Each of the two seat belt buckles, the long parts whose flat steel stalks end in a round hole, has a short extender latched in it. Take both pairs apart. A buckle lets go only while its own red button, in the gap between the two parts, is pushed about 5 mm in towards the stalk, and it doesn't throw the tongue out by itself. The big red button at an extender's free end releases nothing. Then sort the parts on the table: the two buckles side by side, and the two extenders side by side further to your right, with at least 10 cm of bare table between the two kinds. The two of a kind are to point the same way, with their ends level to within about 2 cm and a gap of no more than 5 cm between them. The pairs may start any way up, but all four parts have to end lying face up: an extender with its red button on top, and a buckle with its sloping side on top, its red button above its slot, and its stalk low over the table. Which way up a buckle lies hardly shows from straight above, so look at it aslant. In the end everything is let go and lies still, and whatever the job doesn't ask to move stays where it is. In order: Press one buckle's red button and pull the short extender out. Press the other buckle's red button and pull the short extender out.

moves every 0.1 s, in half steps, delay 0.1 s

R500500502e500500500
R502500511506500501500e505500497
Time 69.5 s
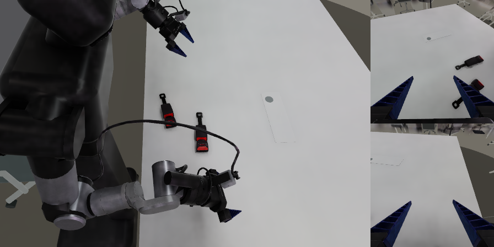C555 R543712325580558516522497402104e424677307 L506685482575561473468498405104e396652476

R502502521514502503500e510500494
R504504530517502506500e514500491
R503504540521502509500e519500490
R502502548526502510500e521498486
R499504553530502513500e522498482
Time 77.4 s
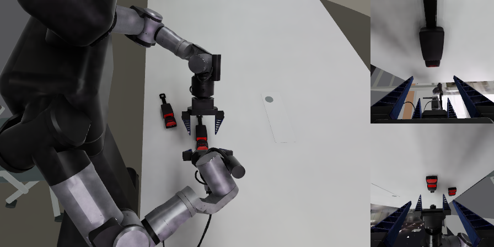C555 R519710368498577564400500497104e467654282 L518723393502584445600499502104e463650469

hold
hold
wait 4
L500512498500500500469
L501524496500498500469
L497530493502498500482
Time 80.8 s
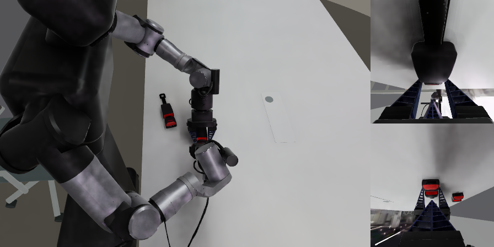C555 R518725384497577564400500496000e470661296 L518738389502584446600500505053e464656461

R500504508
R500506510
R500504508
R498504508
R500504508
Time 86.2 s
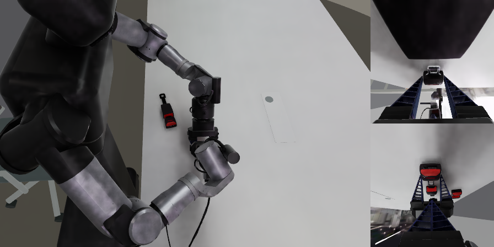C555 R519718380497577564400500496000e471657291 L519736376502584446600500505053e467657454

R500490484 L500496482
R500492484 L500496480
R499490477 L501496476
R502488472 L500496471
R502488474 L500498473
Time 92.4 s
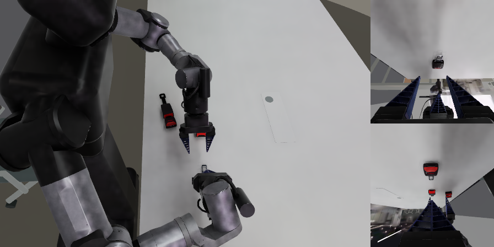C555 R520709346497577564400500496000e463648272 L512718370505584446599500510068e468650463

L487496520
L486494526500498500500
L487494524
L485494523500498500500
L487496524
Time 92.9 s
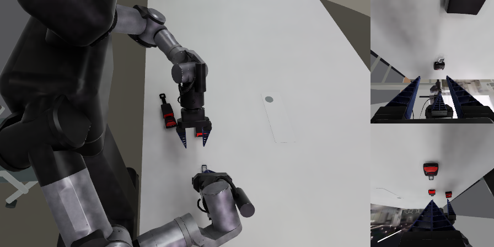C555 R520709346497577564400500496000e463648272 L508717376506584446599501512068e465649468

L487496524498498498500
L487494524
L490496516
L491496514500498500500
L487498520
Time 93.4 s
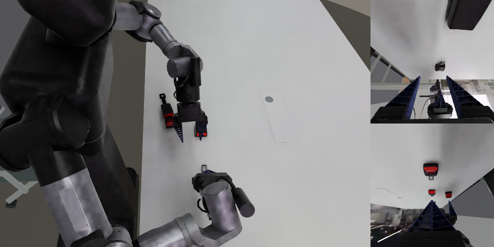C555 R520709346497577564400500496000e463648272 L505716381507584446599500514068e461647474

L486500526
L487500524500498500500
L487500524
L487498524
L486498526500498500500
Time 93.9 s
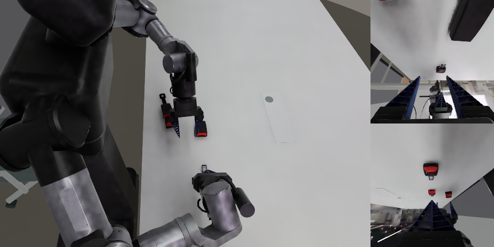C555 R520709346497577564400500496000e463648272 L502716388508584447599500515068e456645479

L485498523
L489500514
L491500514498498500500
L489500522
L486502528
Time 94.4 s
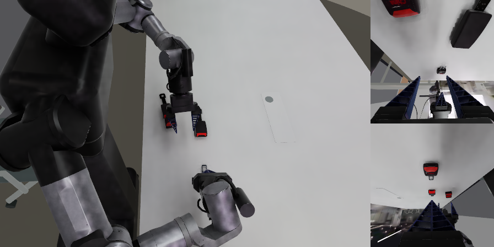C555 R520709346497577564400500496000e463648272 L499716393509584446599500517068e452642483

L487502524
L485502523500498500500
L485502523
L485502523
L487502524500498498500
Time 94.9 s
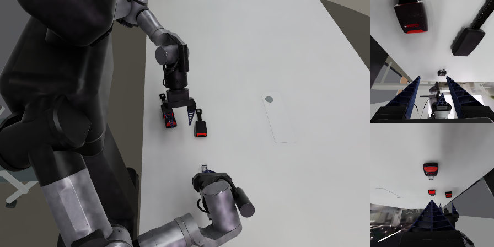C555 R520709346497577564400500496000e463648272 L495717400509584446598500518068e447639487

L490500516
L490502516
L489502520500498500500
L486504526
L485504523
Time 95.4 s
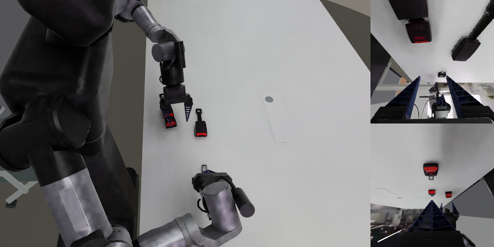C555 R520709346497577564400500496000e463648272 L492718405511584447598500520068e442636490

L487504524
L487504524500498500500
L486504526
L484504525500498500500
L490502516
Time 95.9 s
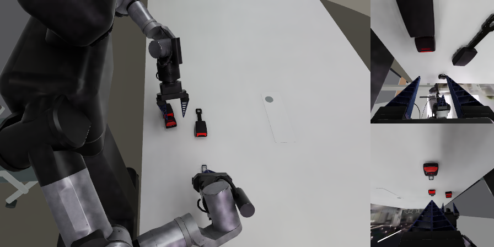C555 R520709346497577564400500496000e463648272 L489719412512584447598500521068e438632493

L491504514
L490506518498498500500
L489508522
L489508522
L492506519
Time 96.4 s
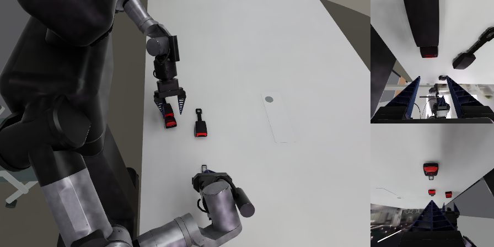C555 R520709346497577564400500496000e463648272 L486720416512584446598500522068e435629494

L494506517502498500500
L495504515
L495504515
L493504513500498500500
L495504513
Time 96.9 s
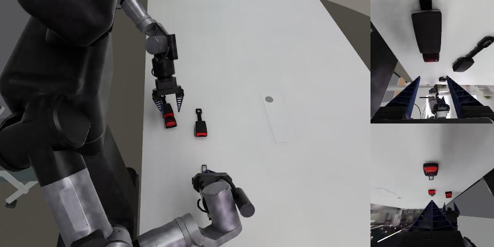C555 R520709346497577564400500496000e463648272 L484721420513584447597500524068e433627495

L496502509
L498502508
L498504510
L498504510
L498504510
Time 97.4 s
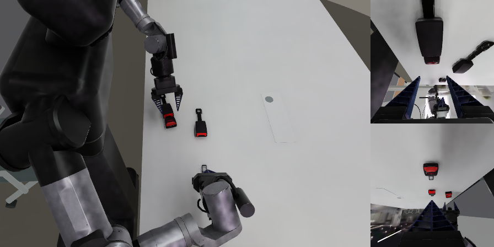C555 R520709346497577564400500496000e463648272 L483722421513584447597500524068e432626495

L496504509
L496504509500498500500
L498504510
L498504510
L498504510
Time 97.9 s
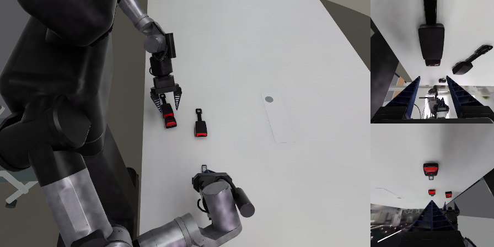C555 R520709346497577564400500496000e463648272 L482723423513584447597501524068e431626496

L498504510
L498504508
L499502504
hold
hold
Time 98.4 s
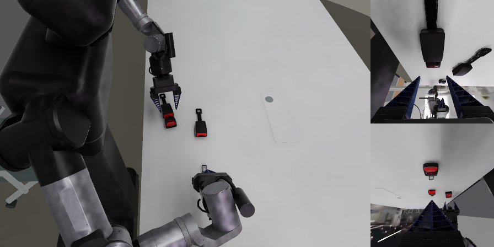C555 R520709346497577564400500496000e463648272 L482724424513584447597501525068e430626496

hold
L502512498
L503524497
L499528494
L499522496
L501522494
L501526494
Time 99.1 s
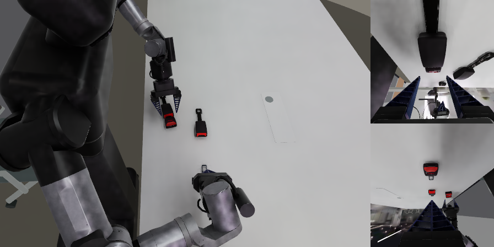C555 R520709346497577564400500496000e463648272 L482729423513584447597500525068e431631494

L500528492
L500528492
L501522494
L501522494
L502526492
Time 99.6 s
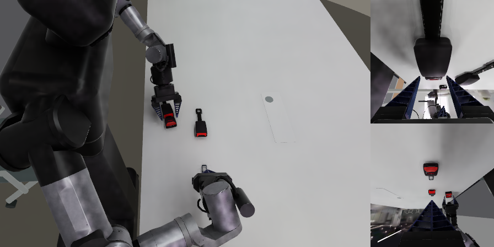C555 R520709346497577564400500496000e463648272 L482735422513584447597500525068e431636492

L501520494
L502508498500500498460
L500502500500500498460
L498500498500502500460
L497500497500502502460
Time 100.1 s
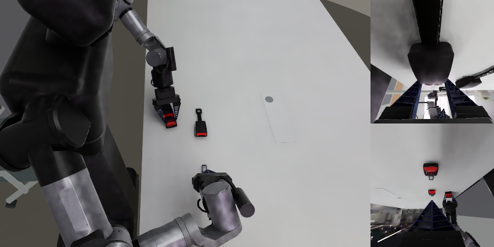C555 R520709346497577564400500496000e463648272 L483738421514584447597499525053e431638491

L498500498500500502460
hold
hold
hold
R495502505 L500490498
R491504512 L501478496
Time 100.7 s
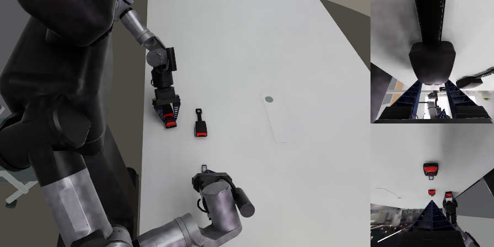C555 R519709346497577564400500496000e463648272 L483738421513584447597501525053e432638491

R488506516 L504470493
R488504516 L506470491
R488504516 L509472488500504498490
R488504516 L510474484
R488506518 L513474480498504498490
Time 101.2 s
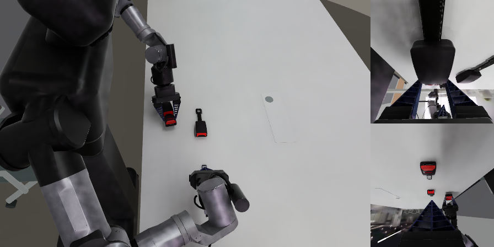C555 R517710349498577564400500496000e462649272 L483732419512584448597501524053e433635492

R488506518 L511476480498506500490
R488504518 L511474480
R488504516 L513472478498504498490
R488504518 L511474480
R491504514 L509480488500504500490
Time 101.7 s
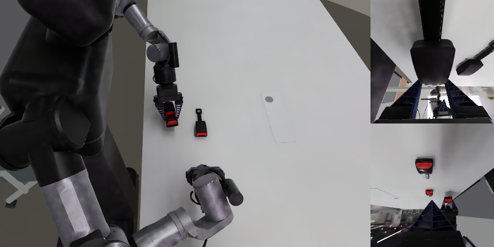C555 R514712353498577564400500496000e461650272 L485726414511584447598500520053e436635492

R491504514 L510486484
R488506516 L513490476500504498490
R485506519 L515492470
R487506520 L513492470498506500490
R487506520 L512490472498506500490
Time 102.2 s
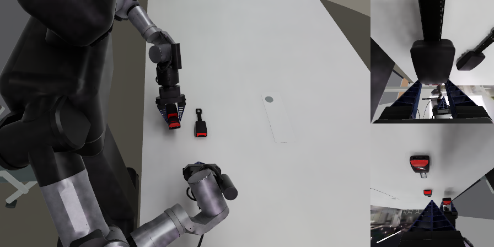C555 R512713357498577564400500496000e460652273 L488724408509584446599500516053e440637490

R485506519 L514492474500504500490
R485504519 L512494474
R488504518 L513494476500504500490
R490506518 L511500478
R487506520 L513506476500504500490
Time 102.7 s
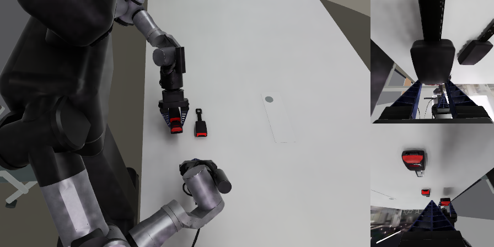C555 R509715360498577564400500496000e459653274 L491723402507584446599500513053e445640487

R487506520 L511510476500506500490
R487506520 L513508476
R487506520 L513508476500504500490
R487506520 L512508474500504500490
R487506520 L514508474498504500490
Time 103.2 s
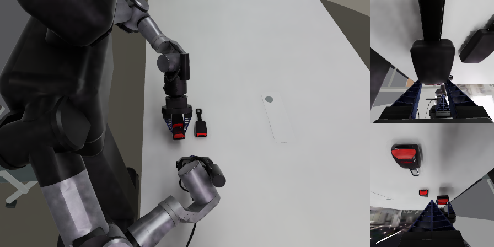C555 R507716364498577564400500496000e459655275 L493725396505584446600500509053e449645483

R488504518 L511508480
R487506520 L510514484500502500490
R487508524 L507520485500504500490
R486508528 L507524487
R486508526 L509524488500502500490
